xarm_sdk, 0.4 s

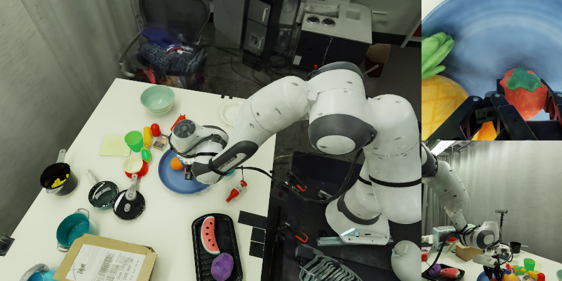R 609 -37 25, 2 -12 -99, -14 98 -12, 42. Camera 403 452 975, 15 -57 -81, -97 -25 0
arm.set_servo_cartesian([609.4, -37.0, 25.3, -172.9, 0.0, -171.8])
arm.set_gripper_position(409)

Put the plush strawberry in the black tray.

arm.set_servo_cartesian([609.4, -36.9, 34.0, -172.9, -0.1, -171.9])
arm.set_gripper_position(22)
